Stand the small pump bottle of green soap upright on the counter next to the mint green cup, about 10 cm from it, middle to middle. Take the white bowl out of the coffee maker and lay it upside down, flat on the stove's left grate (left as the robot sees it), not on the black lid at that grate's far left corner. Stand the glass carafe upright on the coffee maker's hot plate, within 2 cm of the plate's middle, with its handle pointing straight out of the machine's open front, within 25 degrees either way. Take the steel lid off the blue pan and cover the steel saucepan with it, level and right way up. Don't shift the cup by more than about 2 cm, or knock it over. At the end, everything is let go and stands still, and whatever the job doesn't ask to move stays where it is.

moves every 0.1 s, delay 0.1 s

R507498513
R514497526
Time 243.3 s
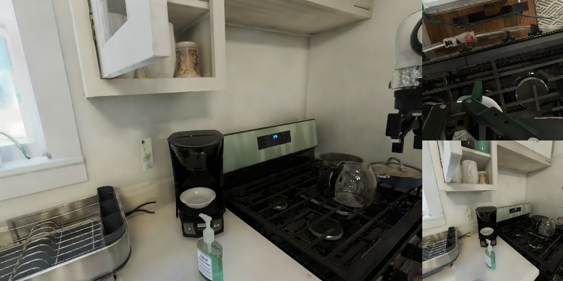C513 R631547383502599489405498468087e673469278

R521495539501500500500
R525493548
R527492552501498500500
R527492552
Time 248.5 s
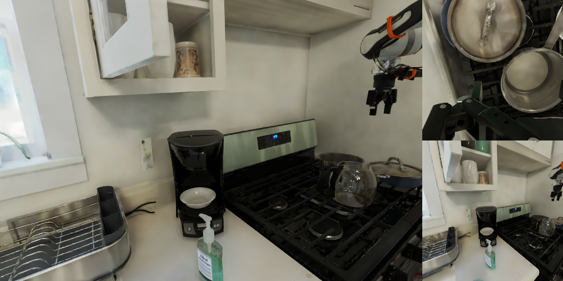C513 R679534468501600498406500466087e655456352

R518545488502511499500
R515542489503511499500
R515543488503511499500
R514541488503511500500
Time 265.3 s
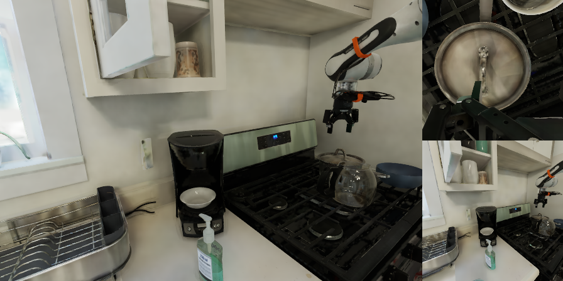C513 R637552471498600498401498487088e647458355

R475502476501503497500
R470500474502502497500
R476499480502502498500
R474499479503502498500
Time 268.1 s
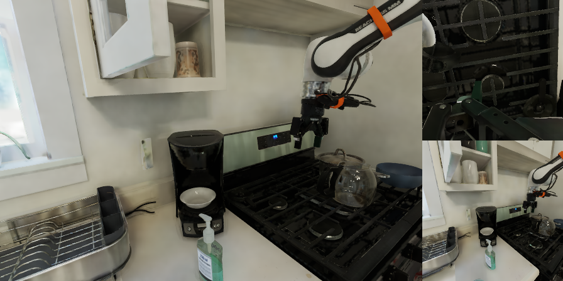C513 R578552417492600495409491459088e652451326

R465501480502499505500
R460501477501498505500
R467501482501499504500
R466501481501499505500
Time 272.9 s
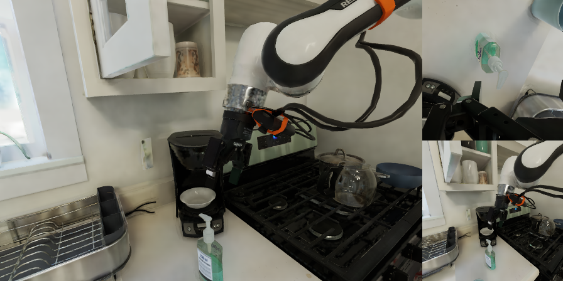C513 R502553355473595487440473425088e631455331

R502498501
R503499500
R503499500
R503499500
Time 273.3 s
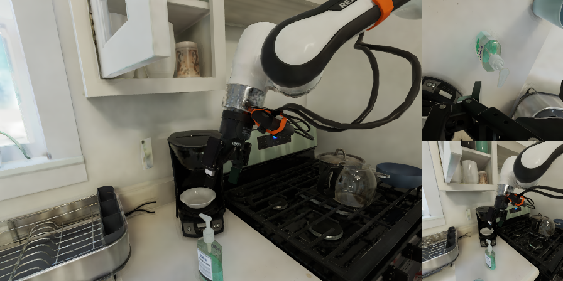C513 R502553355473595488440473425088e630455331

R503499500
R503499499
R503499499
R503499499
R503499499
R503499500
R503500499
R503500499
R503501499
R502501500
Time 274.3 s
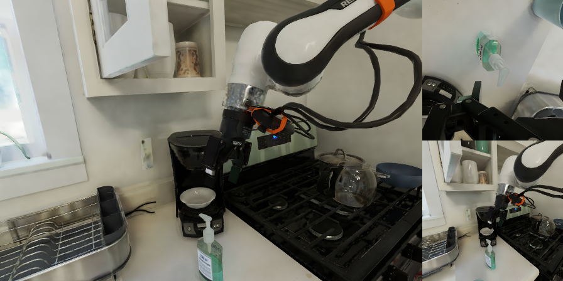C513 R502552355473595488440474424088e631455331

hold
hold
hold
R494513502501504494500
R488527505503508488500
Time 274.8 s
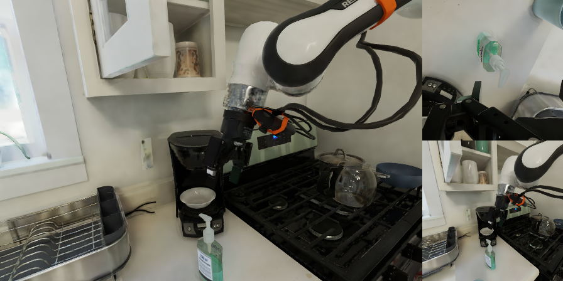C513 R503553355473596489440474425088e630455331

R485528504503508488500
R475535503502509486500
R470540506502511483500
R472533506501510486500
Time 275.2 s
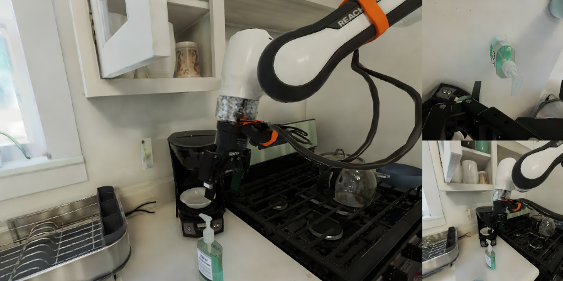C513 R503560356485599496431486429088e625457334

R472538506501508488464
R475543506501507490464
R478548506501507490468
R482538504500505493479
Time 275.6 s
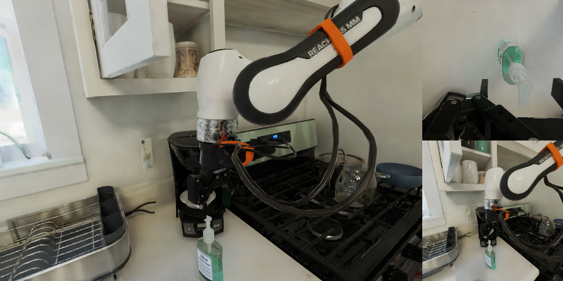C513 R498571357496600500425497434069e613463338

R484537503499503495488
R488534503499502497500
R490527503
R489523502
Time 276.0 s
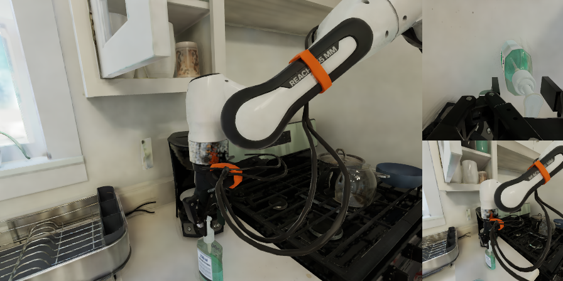C513 R497581358502600500423501437052e606468341

R488519501
R487514501
R487511501
R487508501500501502460
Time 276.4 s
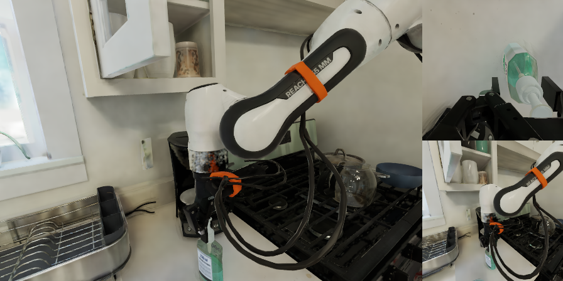C513 R497585358503600500422502437052e605470342

R488507501500501502460
R488507501500501502460
R489507501500501501462
R490507501500500501472
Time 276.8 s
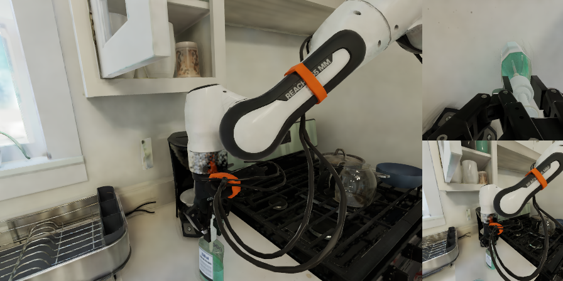C513 R496585358502600500422502437027e604470342

R492507501500500501474
R495506501499500500474
R497506501499500500475
R497506501
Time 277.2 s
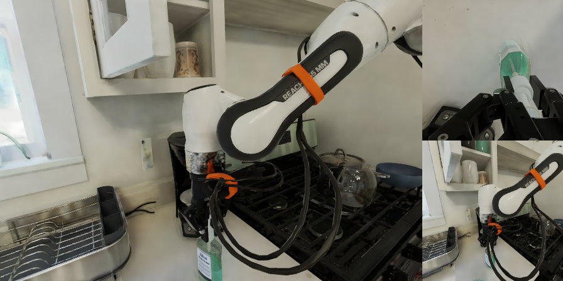C513 R495585358501600500422501437026e603471342

R498506501
R498506501
R499506501
R500492500
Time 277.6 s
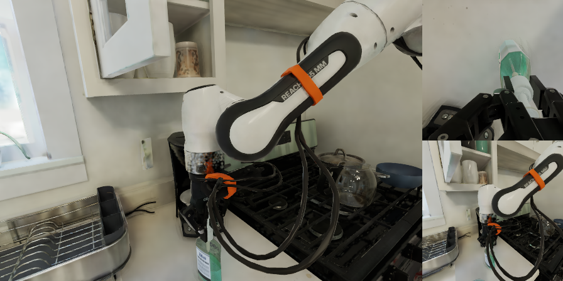C513 R494585358501600500422501437026e603471342

R500478500
R501479500
R502480499
R505484498
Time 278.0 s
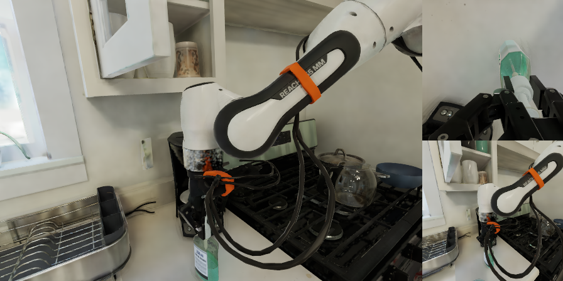C513 R493584359500600500422500438026e603471342

R507486497
R507487497
R507487497
R506488497
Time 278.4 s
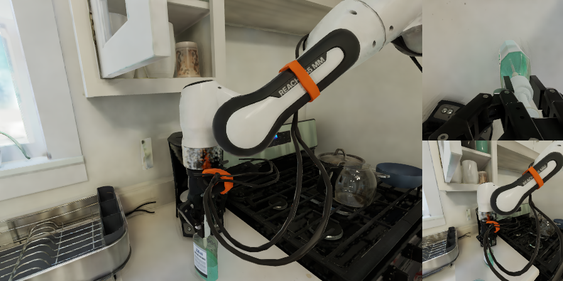C513 R493583359501600501422501438026e603471342

R505489496
R504492496
R503496496
R503500497
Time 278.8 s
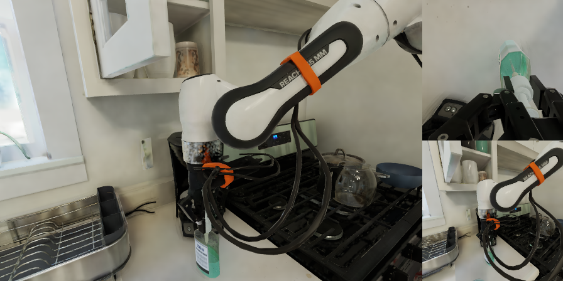C513 R493580359502600500422501438026e604470341

R503502499
R503503500
R502502501
hold
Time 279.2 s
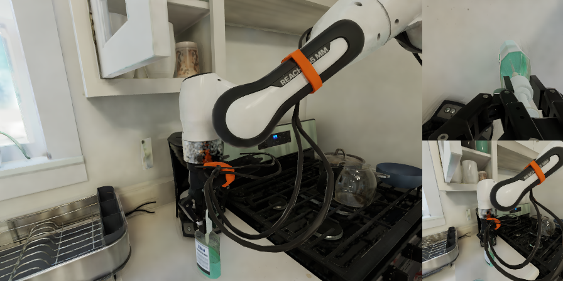C513 R494580358502600499422501437026e604470341

hold
hold
hold
hold
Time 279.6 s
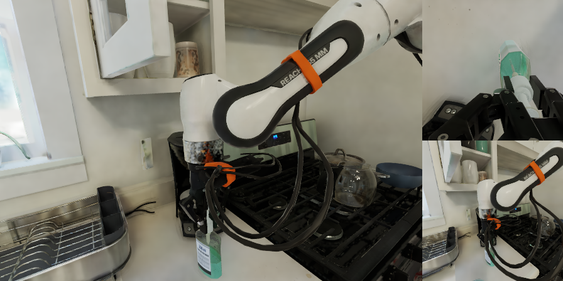C513 R494580358502600499422501437026e605470341

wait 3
R502501485
R506500471
R509499459
R512497453
R513496452502503500490
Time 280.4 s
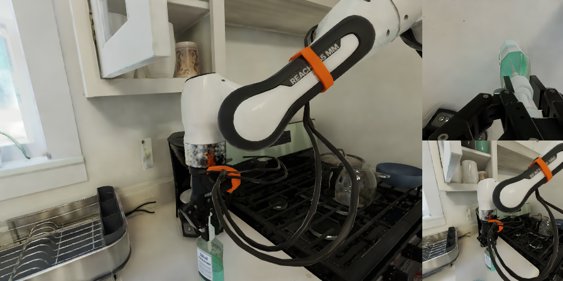C513 R496580351502600498424500435026e606468340

R513496454502503501490
R510497469502503501490
R508501475502503501490
R507503479501504500490
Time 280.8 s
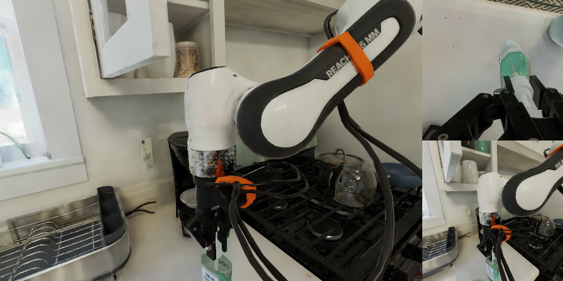C513 R499579337502600499424500435026e609465335

R505505480501504500490
R503505480501504500490
R501504484501503501490
R500505490501503501490
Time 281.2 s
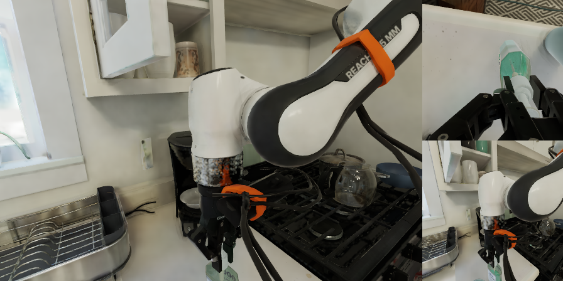C513 R502581332502600499424501435026e610464334

R499506495501503501490
R499508498501503501490
R498509498502503501490
R497510499502503500490
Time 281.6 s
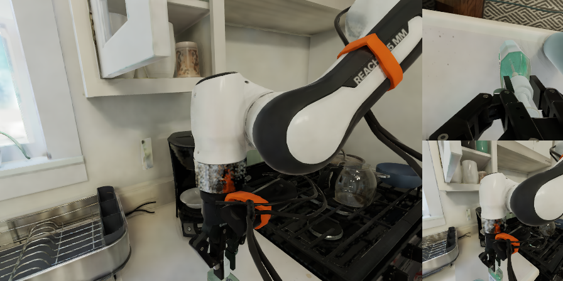C513 R502583330502600498424500435026e610464333

R496510499502503500490
R495508500502503500490
R493507500502503501490
R493506500502503501490
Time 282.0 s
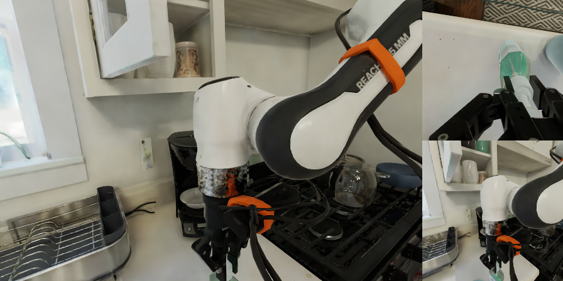C513 R503584330502600498423500436026e610464333

R493505500502503501490
R493505500502503500490
R493504501502502500490
R493504501
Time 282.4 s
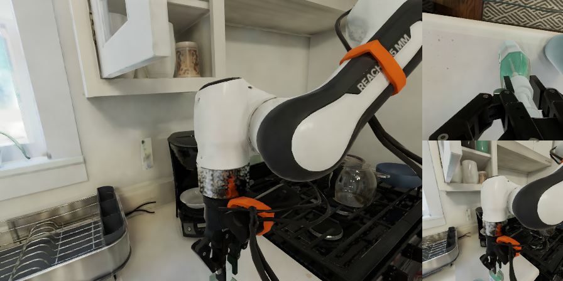C513 R503584329502600498423500437026e610464333

R493504502
R494502502
R495501502
R497501502
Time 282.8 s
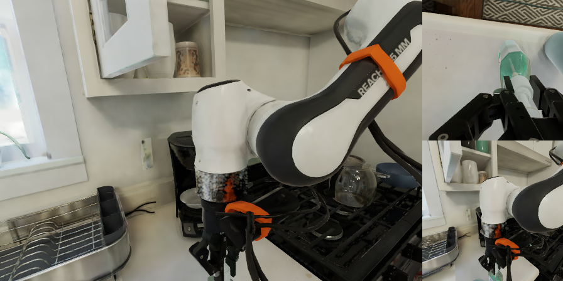C513 R502585329501600500422501437026e609465333

hold
hold
R502500500
R503501500
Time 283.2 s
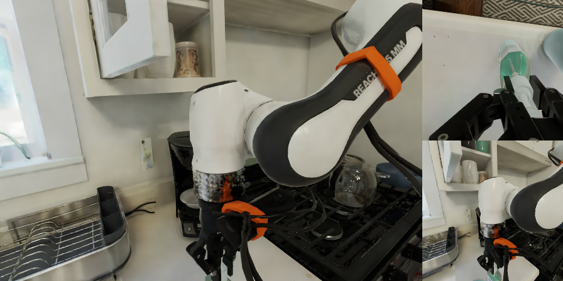C513 R501585330501600500422501437026e608466333

R503501500
R503501500
R503501500
R503501500
R503501500
R503501500
R503500500
R502500500
R502500500
R502500500
R502500500500500499527
R502500500500500499527
R502500500500500500527
R498499500500500501517
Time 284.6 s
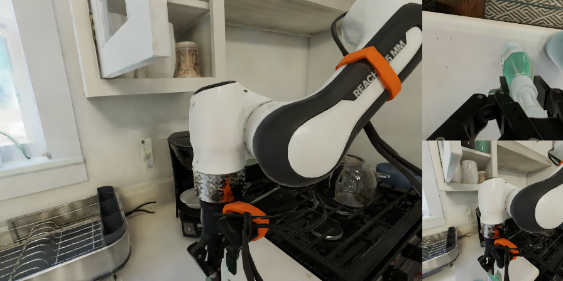C513 R502586330502600500422502437040e608466333

R498499500500500501508
R498498500
R498499500
R498499500
R498499500
R498499500
R498499500
R498499500
R498499500
R498499500
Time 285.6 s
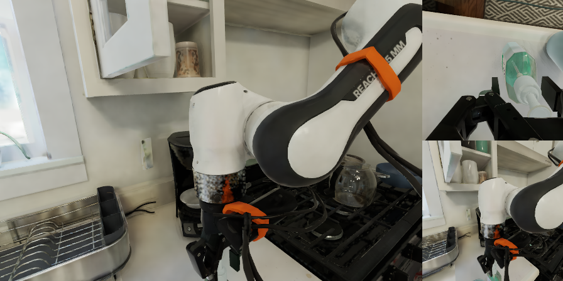C513 R502586330502600500422502437052e608466333

hold
hold
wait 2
R500476500
R500453500
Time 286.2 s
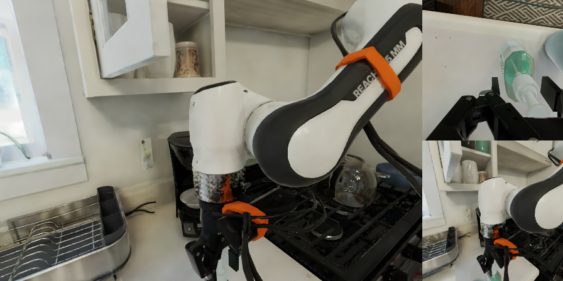C513 R501585330501600500422501437052e609465333

R501438507502497501500
R505432513504493500500
R506452524507487500500
R506474535510482501500
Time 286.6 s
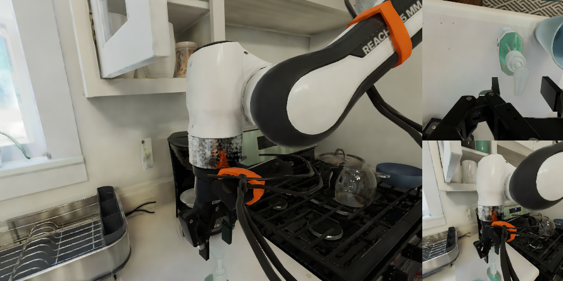C513 R498569333498600504424501435052e613462332

R505494543513479500500
R505506547514478500500
R502510547514477500478
R501510546514477500478
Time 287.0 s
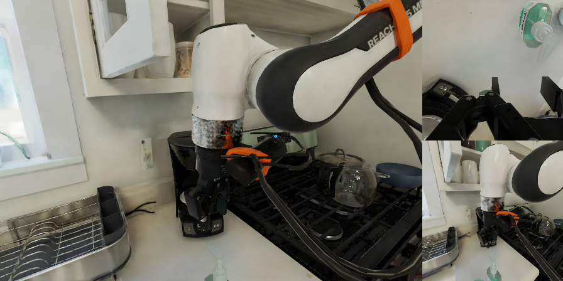C513 R498564345493598517438509422050e616461332

R500510546515477499482
R500511545515477498492
R499513544516478497500
R498514544516478496500
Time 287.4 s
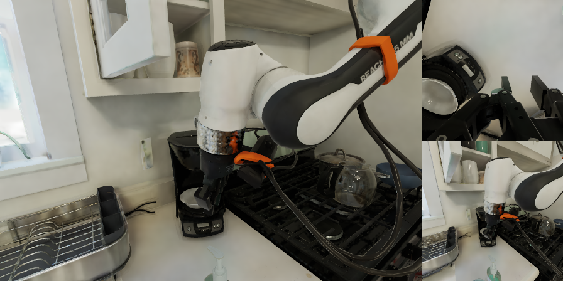C513 R497566360488594532456524413030e616461333

R497517544516478495500
R496520545516479494500
R495523545516480493500
R495525545516480492500
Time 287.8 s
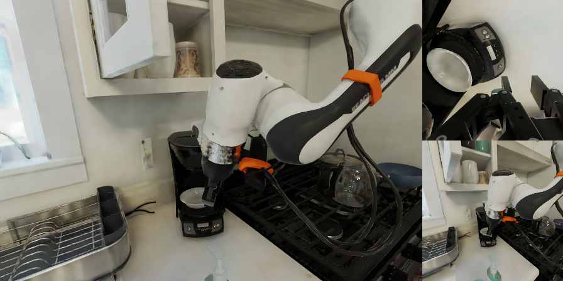C513 R496569374484587546475542413030e614462335

R496520530511486493500
R495521530511486492500
R493521533513486491500
R492517527510488493500
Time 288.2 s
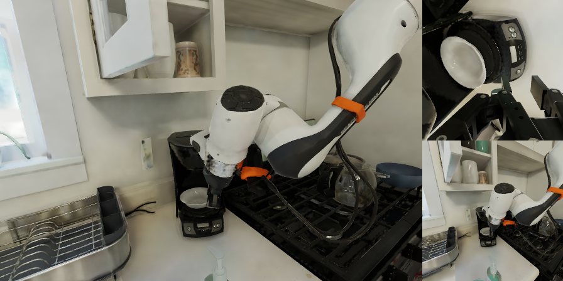C513 R495575385482581556491556417030e611465338

R491520528510489493500
R490521527510489493500
R490520527511489492500
R491516519508492494500
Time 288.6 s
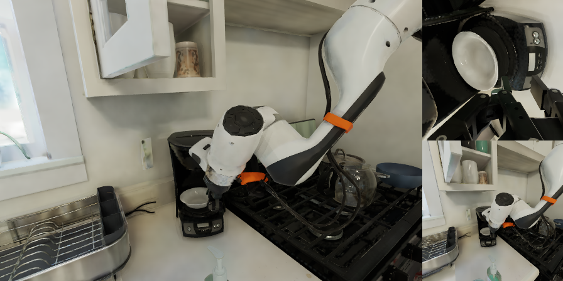C513 R495579393481575564503565424030e607468340

R491515517507493495500
R491512515506493495500
R492511515506494496500
R492510514505494496500
